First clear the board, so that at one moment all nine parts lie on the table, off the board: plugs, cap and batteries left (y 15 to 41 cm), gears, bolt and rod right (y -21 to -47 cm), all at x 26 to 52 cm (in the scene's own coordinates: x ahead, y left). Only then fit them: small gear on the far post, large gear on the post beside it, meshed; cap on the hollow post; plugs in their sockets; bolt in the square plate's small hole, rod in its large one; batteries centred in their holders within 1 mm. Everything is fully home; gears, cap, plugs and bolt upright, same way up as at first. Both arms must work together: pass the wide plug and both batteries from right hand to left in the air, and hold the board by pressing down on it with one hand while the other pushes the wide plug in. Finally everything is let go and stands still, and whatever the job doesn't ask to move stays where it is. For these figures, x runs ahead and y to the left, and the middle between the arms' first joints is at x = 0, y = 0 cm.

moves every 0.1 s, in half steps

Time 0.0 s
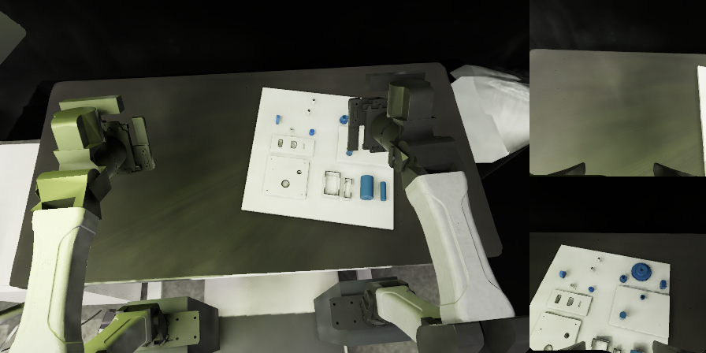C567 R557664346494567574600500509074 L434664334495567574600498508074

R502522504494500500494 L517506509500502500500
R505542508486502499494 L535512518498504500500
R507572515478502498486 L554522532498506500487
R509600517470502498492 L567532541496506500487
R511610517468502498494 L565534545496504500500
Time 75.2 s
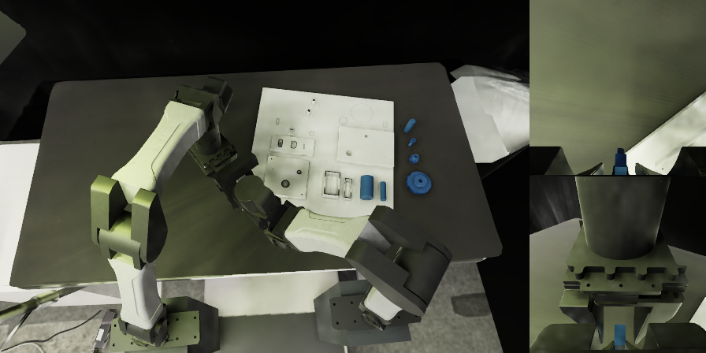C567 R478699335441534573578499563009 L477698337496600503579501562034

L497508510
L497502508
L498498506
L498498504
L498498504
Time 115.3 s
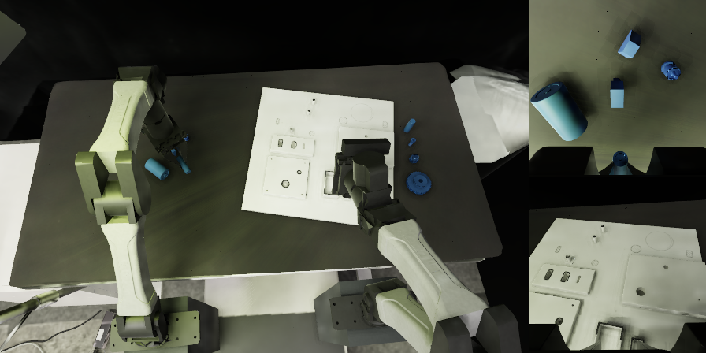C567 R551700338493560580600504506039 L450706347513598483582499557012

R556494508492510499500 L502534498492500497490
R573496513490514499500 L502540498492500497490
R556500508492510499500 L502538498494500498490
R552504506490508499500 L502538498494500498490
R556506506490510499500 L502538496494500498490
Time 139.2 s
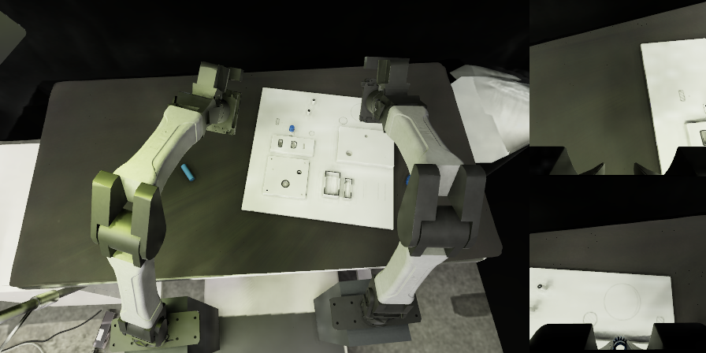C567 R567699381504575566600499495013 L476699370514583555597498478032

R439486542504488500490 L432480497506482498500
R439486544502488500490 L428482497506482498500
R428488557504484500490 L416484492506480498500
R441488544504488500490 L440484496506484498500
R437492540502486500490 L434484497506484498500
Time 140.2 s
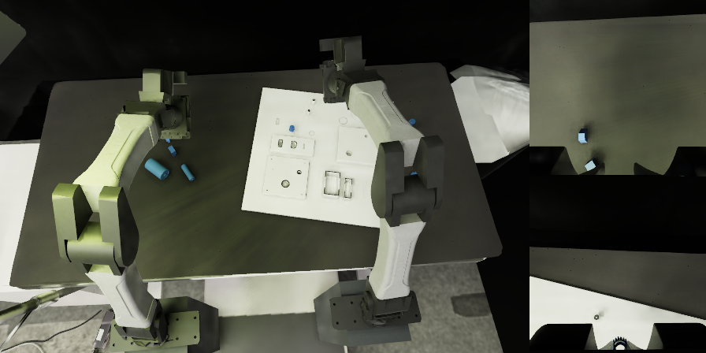C567 R546700395493575566599499511013 L448700366501584554600499499032

R443496538502484500490 L426488493506484500500
R450494531502486500490 L444488494506488500500
R461502519502488500490 L456498503506490500500
R471510512500490500490 L471506512508494501500
R477514512502492500490 L477512514508496503500
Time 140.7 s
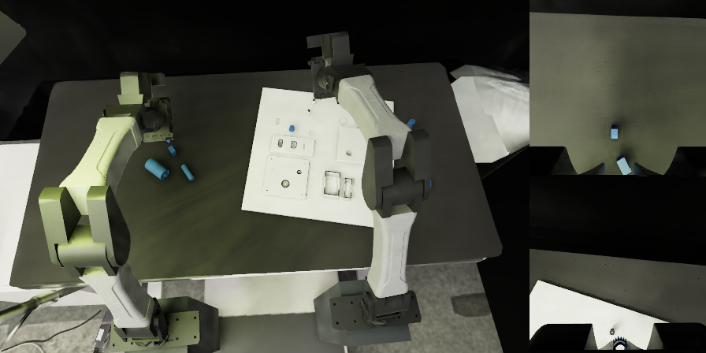C567 R539702400489575565598499518013 L437701365496584554600499509032

R479512513502494500490 L483516513506498502500
R479508513504494502490 L487522513
R481502515506494502490 L489524513
R481502515506496502490 L491532513
R483506515506496502490 L493536512
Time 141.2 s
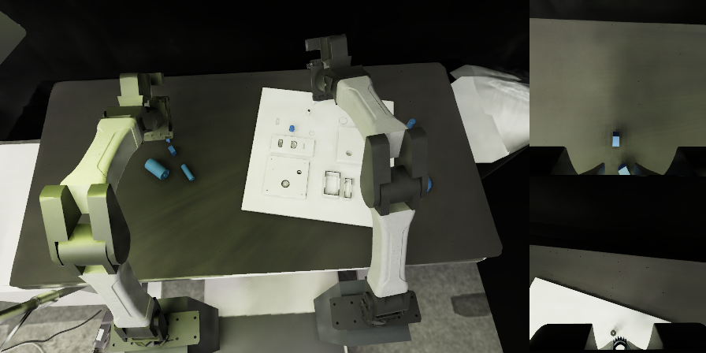C567 R539704400489576564598499518013 L436702367496583556600499509032

R483512513506496500490 L493538510
R483514511506496500490 L493536510
R483512509506496500490 L493528508
R485508509504496500490 L494522506
R485502511506496500490 L494518504
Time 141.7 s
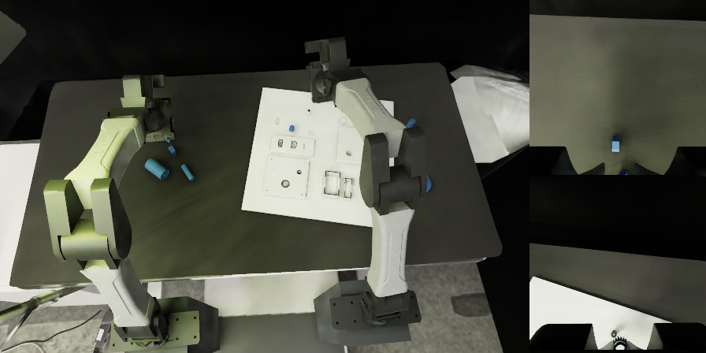C567 R538706400489576564598499518013 L436706368496583555600499509032

R485500511506496500490 L494516502
R485500511506496502490 L494516500
R485500511504496500490 L494512500
R487502507 L496504500
R490502505
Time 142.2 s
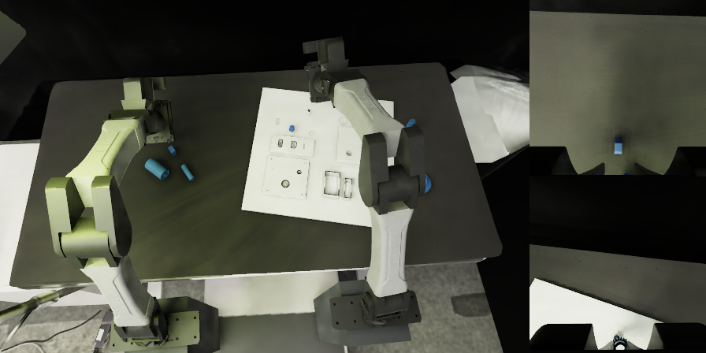C567 R537707401488575565598499519013 L435708368496583555600499509032

R494498506
R500492506
R502490506
R502490506
R502490504
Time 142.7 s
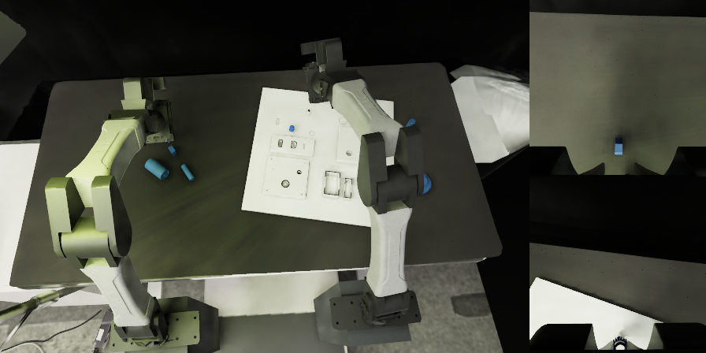C567 R536708401488575565598499520013 L435708369495583555600499509032

R502490504
R502494502
R502496500
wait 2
R500502500 L502504504
R500504500 L500510506
R500508500 L499514510
R500512500 L499518512
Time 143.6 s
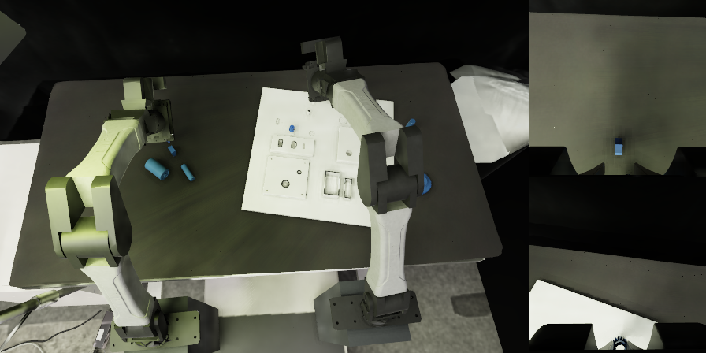C567 R536707401487574566598499520013 L435708369495583556600500509032

R500516500498500500490 L499522514
R500522498 L499522516
R500524496 L499518518502502500500
R500524496 L499514520
R500524496 L498512522
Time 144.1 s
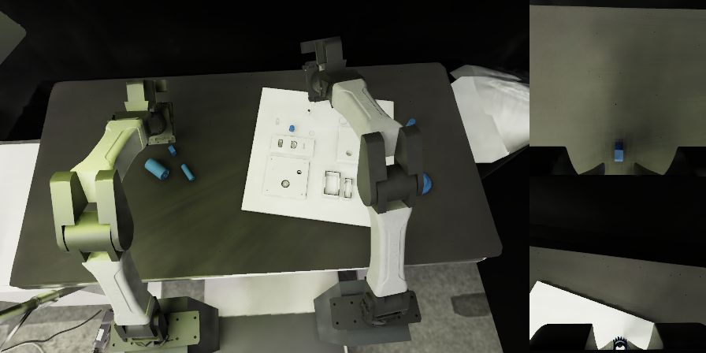C567 R536707402487574566598499520013 L435712370495584554600500509032

R500524496 L498512522
R502526496 L498510522
R502526496 L498508522
R500526496 L498504522
R500524496 L498500524504502498500
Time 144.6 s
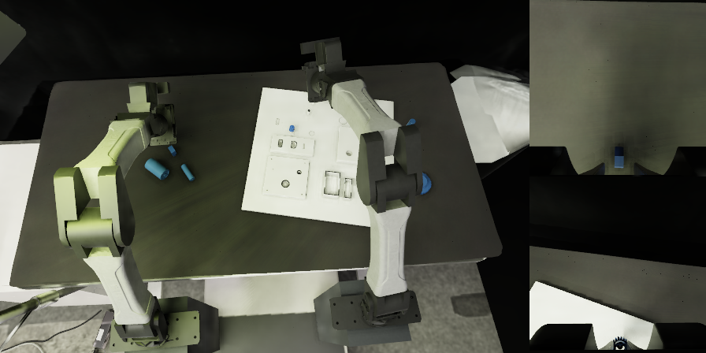C567 R536708402487574566598499520013 L435715370495584554600500509032

R500522498 L498496522
R500520498 L498494522
R500518498 L499492520
R500516498 L501490520
R500516498 L501492520
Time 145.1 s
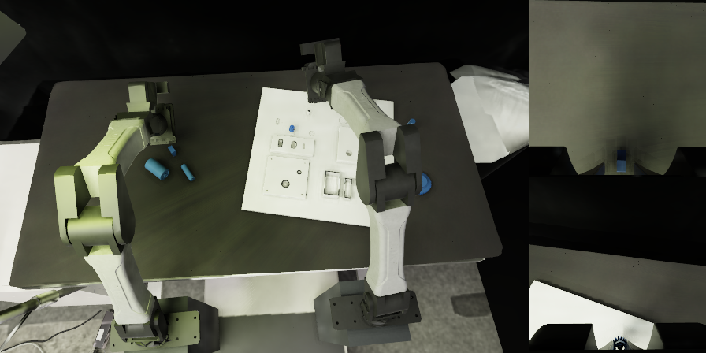C567 R536709402487574566598499520013 L434716371495584554600500509032

R500516498 L503492516
R502514498 L501496510
R502512496 L502500504
R502506496
R500504496
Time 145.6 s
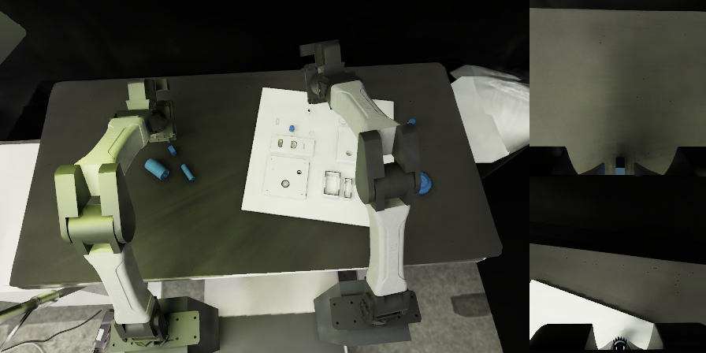C567 R536711403487575565598499520013 L434715373496583555600499508032

R500504496
R500504496
R502504496
R502504496
hold
hold
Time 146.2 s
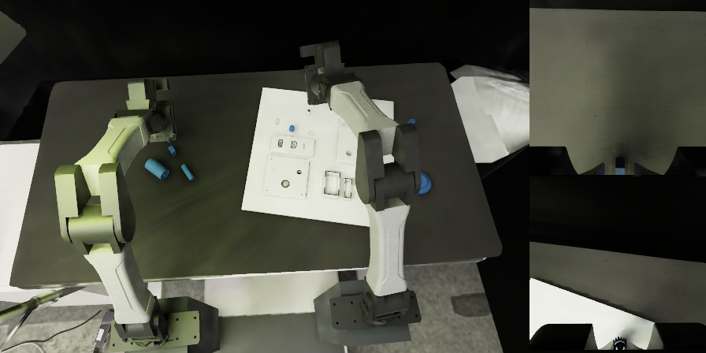C567 R536711402487575565598499520013 L435715373496583555600499508032

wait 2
R500500496498500500490
R502504494496500500490
R502508494
R502510494
R500514494
R500518494494500500490
R500520494494500500490
R500522494494500500490
R498520494494500500490
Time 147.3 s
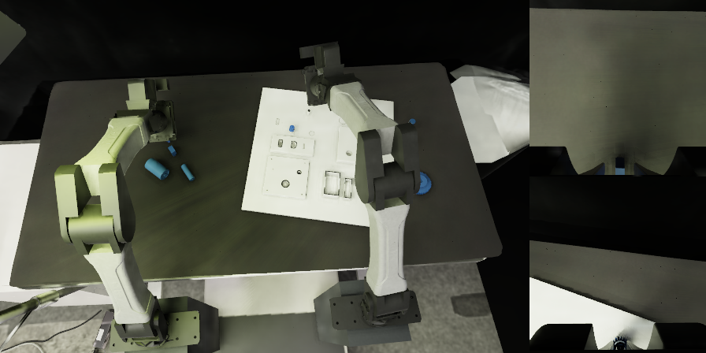C567 R536712402487575565598499520013 L435715373496583555600499508032

R498516494
R500514494
R500512494
R500512494
R500510494
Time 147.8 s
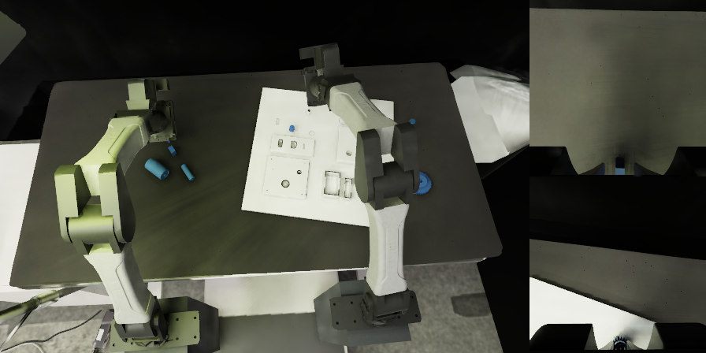C567 R536713402487575564598499520013 L435715373496583555600499508032

R500508494
R500506494
R500504494
R500504494
R502504494
R500504494
R500504494
R500504494
R500504496
R500504496
R500502496
R500504496
